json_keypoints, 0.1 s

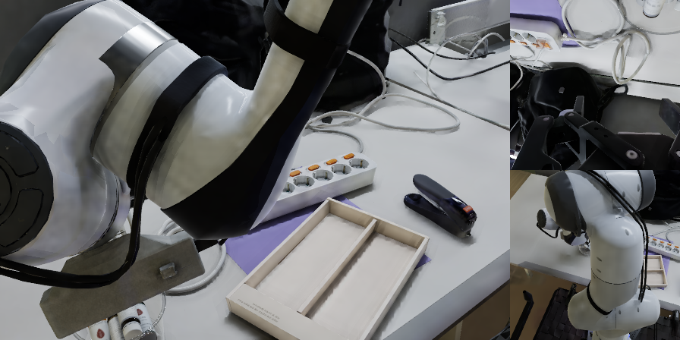R 494 215 192, 68 -39 -62, 29 92 -25, 88. Camera 20 359 544, 67 -50 -55, -60 -80 0
{"arm": {"points": [411.5, 261.4, 266.6, 477.7, 165.2, 206.0, 509.5, 264.8, 178.8]}}

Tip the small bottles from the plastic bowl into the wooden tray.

{"arm": {"points": [396.2, 295.0, 232.6, 467.4, 211.1, 160.3, 494.7, 314.9, 147.6]}}
